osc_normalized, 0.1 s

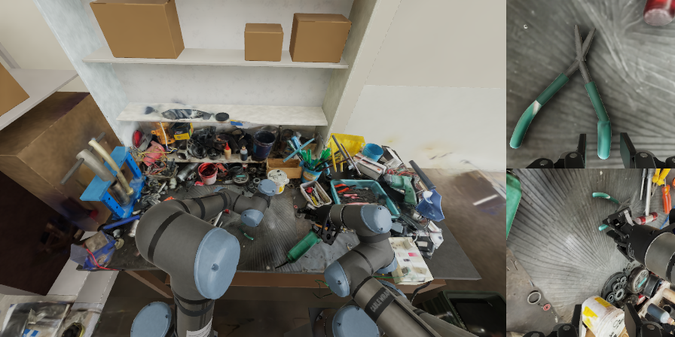R 366 -198 259, 47 44 -76, 28 74 61, 41. L 449 10 31, 3 18 -98, 100 0 3, 35. Camera -49 12 985, 67 0 -74, 2 -100 2

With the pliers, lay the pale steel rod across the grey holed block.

[0.000, 0.000, 0.000, 0.000, 0.000, 0.000, 0.05, -0.001, 0.000, 0.037, 0.000, 0.000, 0.000, 0.20]
